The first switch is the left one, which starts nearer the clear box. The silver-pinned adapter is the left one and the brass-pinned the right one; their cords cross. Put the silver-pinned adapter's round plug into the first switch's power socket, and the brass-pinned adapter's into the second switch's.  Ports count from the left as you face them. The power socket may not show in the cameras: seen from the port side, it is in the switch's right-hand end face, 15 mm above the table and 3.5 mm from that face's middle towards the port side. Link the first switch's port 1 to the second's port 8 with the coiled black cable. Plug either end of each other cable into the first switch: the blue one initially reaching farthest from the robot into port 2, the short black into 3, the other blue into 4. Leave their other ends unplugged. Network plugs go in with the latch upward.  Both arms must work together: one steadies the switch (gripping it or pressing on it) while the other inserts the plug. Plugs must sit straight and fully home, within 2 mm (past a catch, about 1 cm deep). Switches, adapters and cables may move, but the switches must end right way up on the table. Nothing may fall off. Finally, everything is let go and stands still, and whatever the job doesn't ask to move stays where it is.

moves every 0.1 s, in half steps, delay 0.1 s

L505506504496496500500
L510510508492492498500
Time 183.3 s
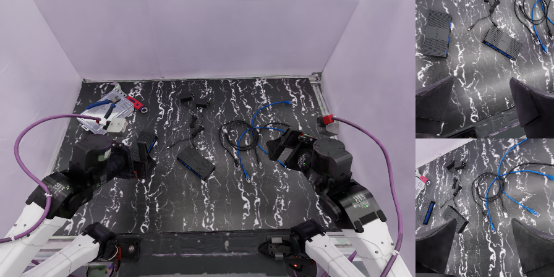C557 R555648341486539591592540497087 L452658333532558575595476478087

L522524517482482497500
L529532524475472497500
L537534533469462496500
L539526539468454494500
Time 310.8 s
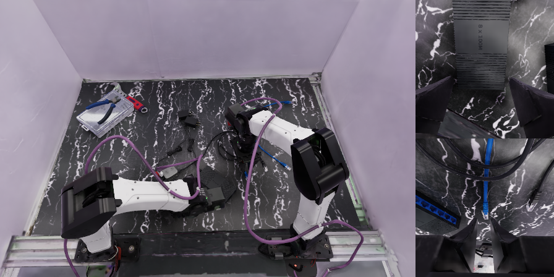C557 R535701347501600497596500528020 L477706316464581546580501560086

R501548509 L507418493
R501534506 L510416494
R500520507 L506418491
R500512507 L500424488
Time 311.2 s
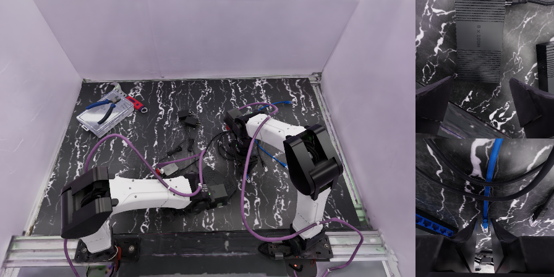C557 R535708347501600497595500530020 L478700316463581545579502562086

R500510504 L500426488
R503510501 L503428489503506498500
R503510501 L501434490503506498500
R503508498 L499440491503506498500
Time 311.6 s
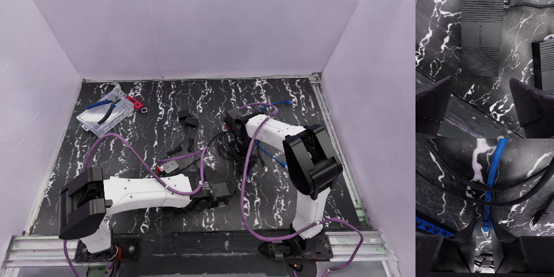C557 R534708348501600498595500530020 L478695315462581544578503562086

R503508498 L500444493503506498500
R503506498 L500444493502504496500
R505506497 L503442493502504496500
R503504498 L503444493504506495500
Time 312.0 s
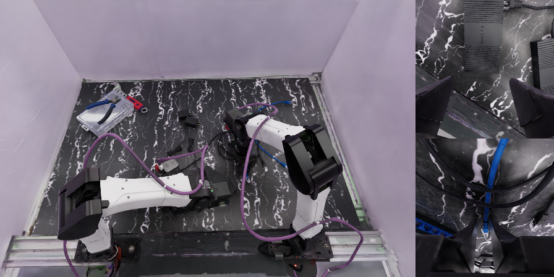C557 R534709348501600498595500530020 L478692314461581544578503562086

R504504500 L501450494504506495500
R501502502 L500458493503506498500
L500460496505506497500
L502462496504506495500
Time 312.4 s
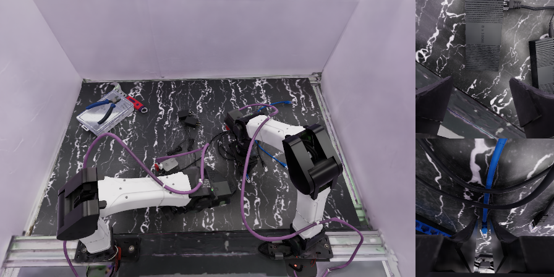C557 R535709348501600498595500531020 L478690314461581544578503562086

L502464496504506495500
L502466499504506495500
L500476500
L497490502
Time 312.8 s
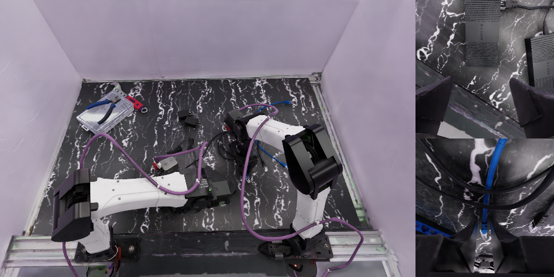C557 R535709348500600498595500531020 L479686313465582545579500561086

L497500502
L499502503
L500502504
L500502504
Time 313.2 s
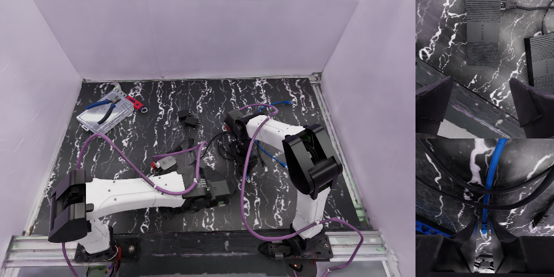C557 R535709348500600498595500531020 L478685313465582545579500561086

L500502504
L500502504
L501504502
L501504502
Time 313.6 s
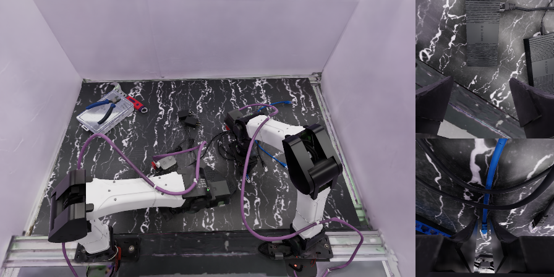C557 R535709348500600498595500531020 L478684313465581546580500560086

L503504501
L503504501
L503504501
L503504501
L503504501
L503504501
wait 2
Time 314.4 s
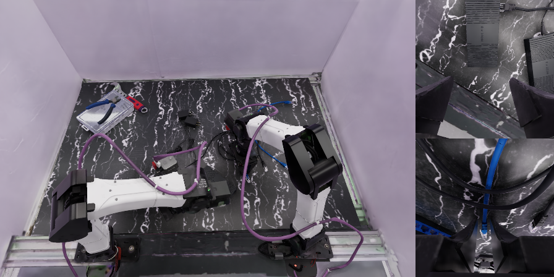C557 R535709348500600498595500531020 L478685313464581546580501560086

hold
hold
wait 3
R500498500500500500480 L499500498500500500462
R500498500500500500480 L499500498500500500462
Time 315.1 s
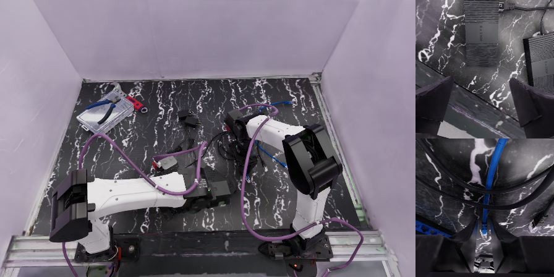C557 R535709348501600498595500531016 L479685314465581547580500560081

R499498498500500500488 L499500498500500500472
R499498498500500500493
R499494498500500500493 L500500500
R500492500500502500493 L501500502501500497500
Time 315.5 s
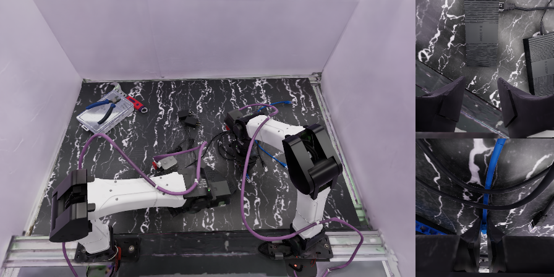C557 R535709348501600498595500531007 L479685314465581547580500560049

R498478501 L511502510504500488500
R499462503 L521502518508502479500
R495446503498508501493 L531504528511506465500
R493436504496516500493 L537502536516508454500
R490440504492528503493 L545496545520506445500
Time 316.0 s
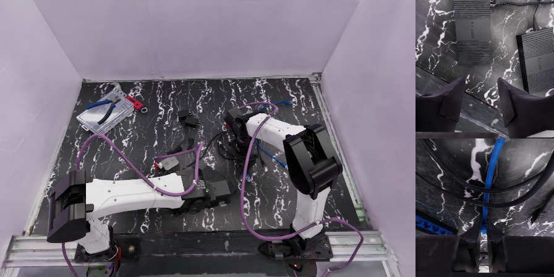C557 R534707348501600497595500530007 L482687315472583549581493558049

R489452502487538501493 L555492553521506440500
R491468496482548502493 L561494556523506439500
R490478495478552499493 L564496557523508439500
R487480494477556500493 L568492556523508436500
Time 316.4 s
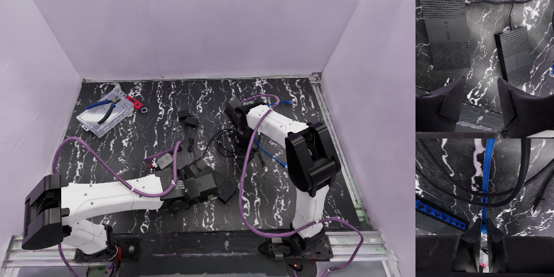C557 R532701350498600493599503515007 L487688320494583556578469554049

R486476497478556502493 L574488555522510434500
R483474499479558501493 L579482554522510430500
R485474498479558501493 L582478552521512428500
R482474497479558501493 L584474551521512428500
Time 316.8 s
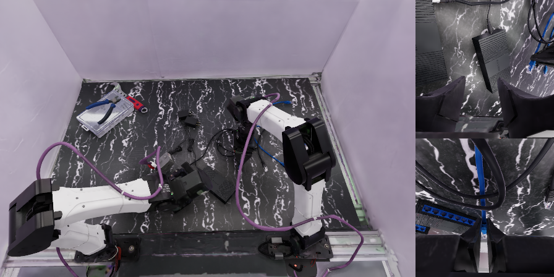C557 R530700351494599484599504490007 L492691327514576564569447549049

R482474497478558502493 L586468550522514425500
R485474498478556502493 L586460547524514426500
R485474498479552501493 L581460543524514429500
R488476496482544502493 L570460536521514440500
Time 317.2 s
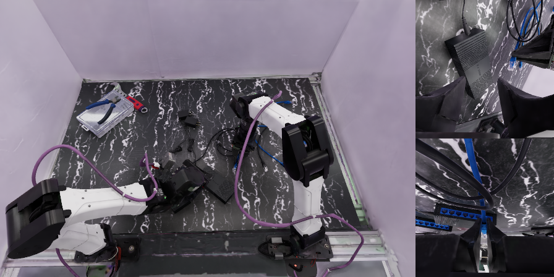C557 R527699352488597478593504465007 L499692333534564569554427542049

R488478496484538501493 L562460532518514446500
R491478496486532500493 L552458526517512452500
R493480497487528499493 L545458524516512457500
R495480496488524500493 L538464519513510461500
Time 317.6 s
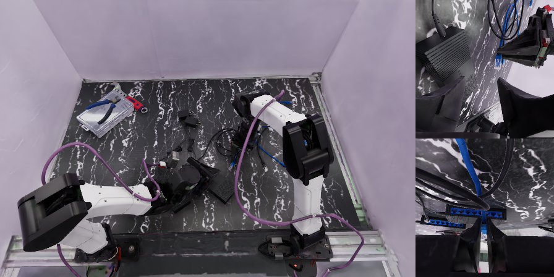C557 R525698353483595475586502450007 L506692338547553571540416536049

R497482495488522500493 L531466516512510466500
R497482495488522500493 L530468514512510466500
R497482495488520500493 L526470512510510468500
R497482495490518499493 L521472511511508472500
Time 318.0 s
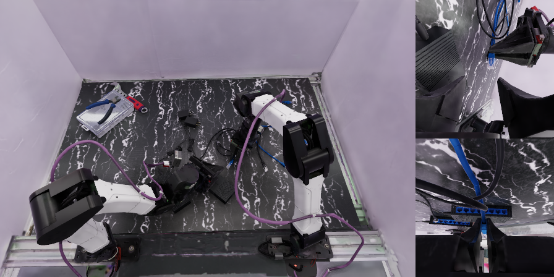C557 R524697353480595474582501442007 L510691340553545572532411532049

R499484494492512498493 L516470507508508476500
R501484494494508499493 L511468503507506481500
R503484493494506499493 L508470502506506482500
R503484493494506499493 L506476501505506485500
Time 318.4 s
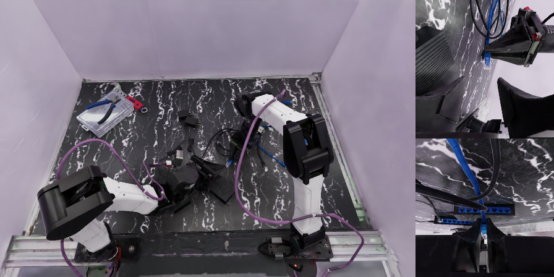C557 R524697353479594473579500439007 L511691341556541573528409530049

R503484493494506499493 L504478500504506488500
R503486493496504498493 L504480500503506489500
R501490494 L506484499502504492500
R502492496 L504486500503504493500
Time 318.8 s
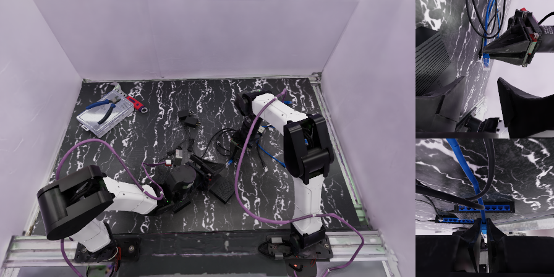C557 R524696353479594472578499437007 L511690341558538572525408529049

R501494497 L502490499
R500496500 L500494500
hold
hold
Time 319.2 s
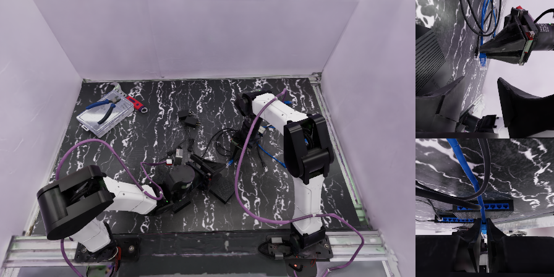C557 R524696352480593471577497437007 L512688341560536572523407528049

hold
hold
hold
hold
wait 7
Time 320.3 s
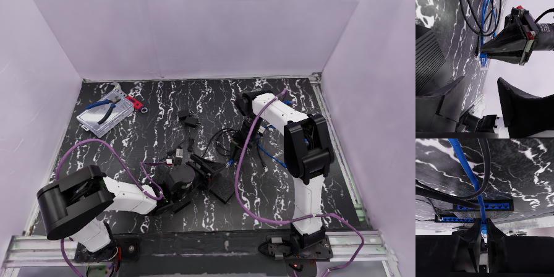C557 R524695352479594471577498437007 L512688341560536571523407528049

hold
hold
hold
L505500504497498499500
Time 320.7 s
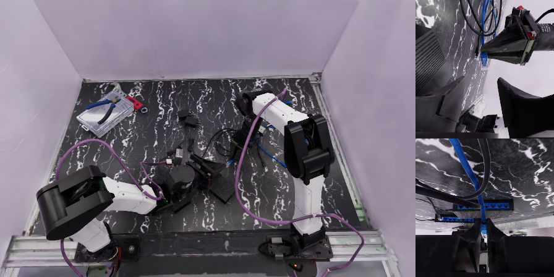C557 R524695352479594472577498437007 L512688341560536571523407528049

L508500509496498498500
L516502518492496495500
L523500526491496494500
L526502526491496494500
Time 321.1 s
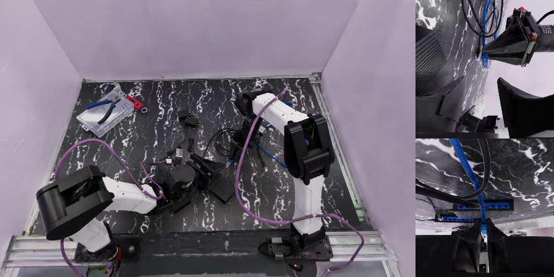C557 R524695352479594472577498437007 L512688342559537572523407528049

L523516521491496496500
L520526516489498497500
L518526514492498498500
L520522516492498498500
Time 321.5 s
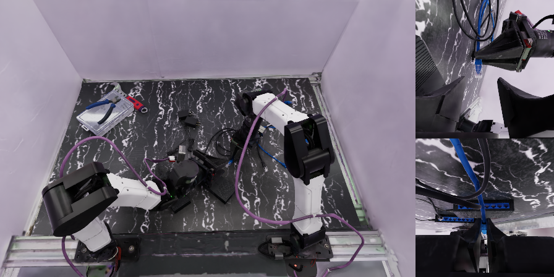C557 R524695352479594472577498437007 L514688345559537572522407530049

L520516516493498497500
L521514518495498496500
L516514514495498496500
L513514509495498496500
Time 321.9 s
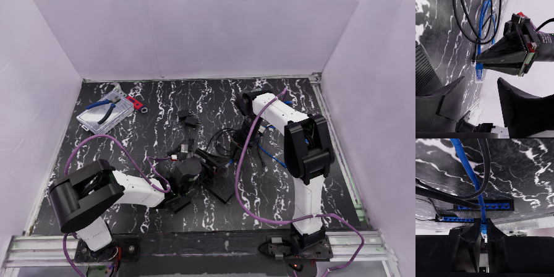C557 R524695352479594472577498437007 L516689347559538572522407531048

L510508505495498496500
L510504505497498495500
L510506505497498495500
L510506505497498495500
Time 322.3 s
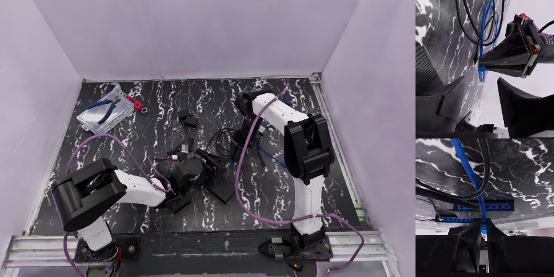C557 R524695352479594472577498437007 L516690347558538572522408531048

L510504505
L508498505
L507494503
L503492501
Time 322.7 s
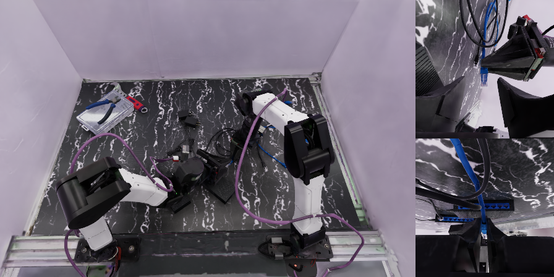C557 R524695352479594472577498437007 L517691347558539571521408533048

L502498499
hold
hold
L499504498
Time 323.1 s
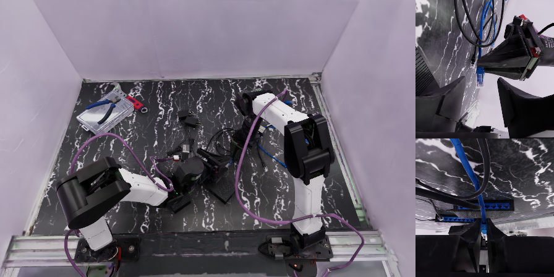C557 R524695352479594472577498437007 L517690348559538572519407533048

L499504498
L499504498
L499504498
L499504498
L499504498
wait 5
L499502498498502501460
L499502498498502501460
L499502498498502501464
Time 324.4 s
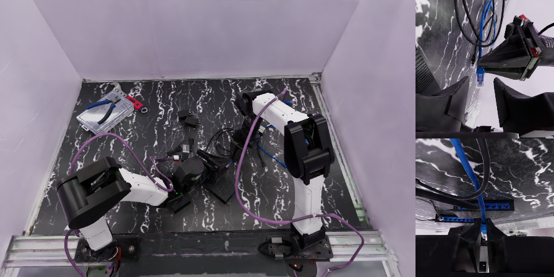C557 R524695352479594472577498437007 L517690348559538572520408533024

L498498501500500500489
L498498501500500500490
L500498500500500500490
L498500501
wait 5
R500500500498500501517
R500500500498500501517
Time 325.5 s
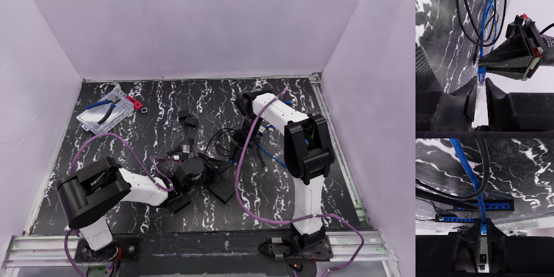C557 R524695352479594472577498437008 L517691347559538571520408533011

R500500500500500500515
hold
hold
hold
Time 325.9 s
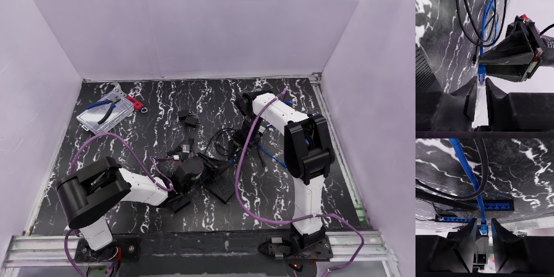C557 R524695352479594472577498437023 L517691348559538571520408533011

hold
R499500498495500503500 L500498500512508516490
R499502498493500507500 L500500500526516531490
R496504498489500509500 L502498499547528556490
R495506496484500512500 L503492501562538572490
R491508494482500513500 L507484503573544582490
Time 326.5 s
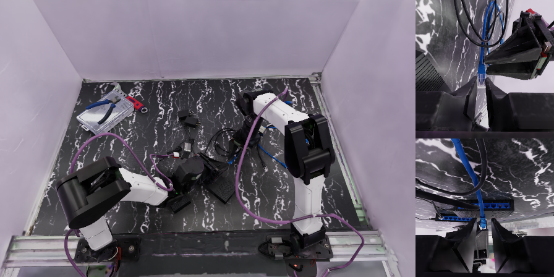C557 R524695352478593471577499437023 L517693347558540571536409522011

R488508496481500514500 L507476503578548588490
R486502497482500516500 L506472501582550590490
R484498501482500516500 L506474499584552593490
R486498500482500516500 L506476499585552595490
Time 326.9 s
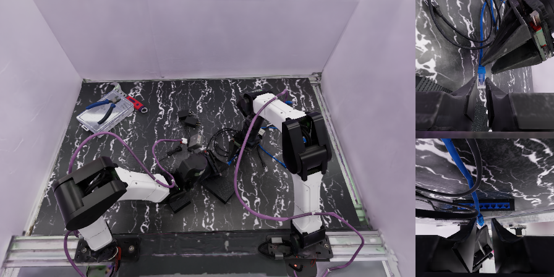C557 R524697352474590465577498437023 L516694348558541571570430483011

R486498500482500516500 L504476500585552595490
R486496497482500516500 L504476502577546586490
R486494497482500516500 L502476503570538574490
R489494497485500514500 L501474506550526549490
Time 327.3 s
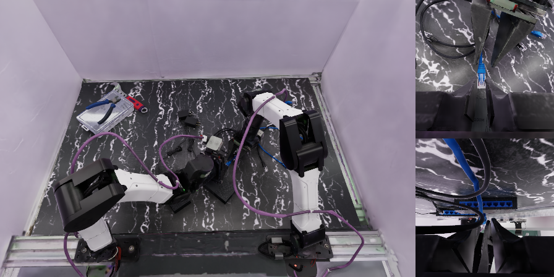C557 R523698352469586460577498437023 L517694347559540570581476446011

R491494496487500510500 L503476505534514531490
R493494497489500509500 L505476504518506514490
R493494497492500505500 L508476502511502507490
R494496499492502505500 L508476502508500502490
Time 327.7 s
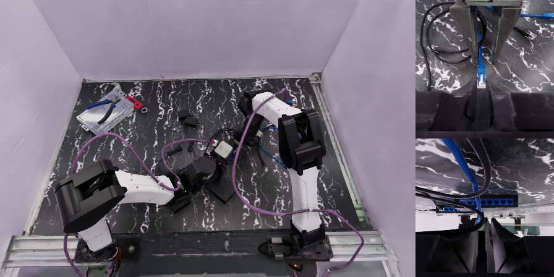C557 R522697352467584457578499437023 L516694347559540570577497436011

R496498498493502504500 L510474501507500500490
R498498497495502503500 L508476502506500499490
L507480500
L504484502
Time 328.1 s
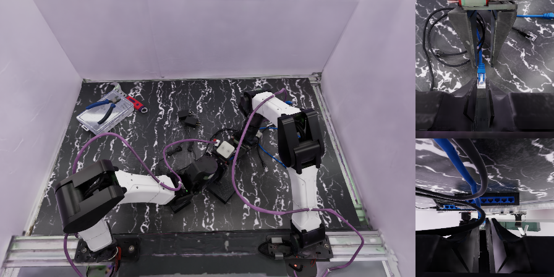C557 R522697352465582455577498437023 L517693348558540571577501436011

L503488501
L503490501
L502494499
hold
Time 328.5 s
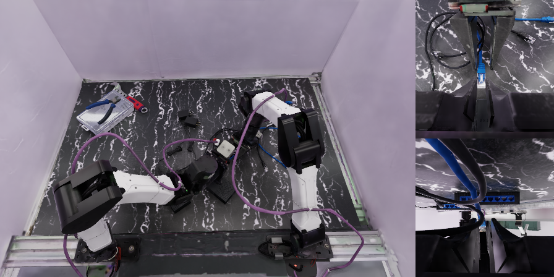C557 R521697352464582455577499436023 L517691348558539571577501436011

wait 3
R498504504
R496506505
R496506505
R498506504
